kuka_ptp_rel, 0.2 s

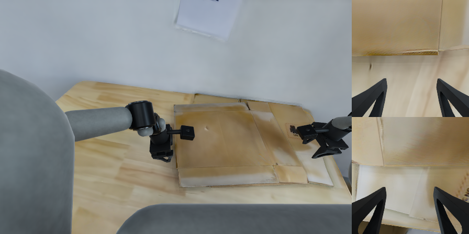R joints 7 89 0 -106 -1 -5 -67, 418 -438 78, 0 14 -99, 100 3 0, 59. L joints -43 51 -69 -121 4 51 -44, 399 84 79, 0 -24 -97, -100 -3 1, 60. Torso joints 640. Base. Camera 66 62 611, 69 -1 -72, 0 -100 1

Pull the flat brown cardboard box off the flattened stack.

R: PTP_REL {A1 0.07, A2 -1.07, A3 0.06, A4 0.59, A5 -0.96, A6 0.00, A7 -0.23}
R: GRIP(59.9)
L: PTP_REL {A1 0.26, A2 -0.26, A3 0.00, A4 0.48, A5 -0.21, A6 -0.19, A7 0.06}
L: GRIP(60.5)
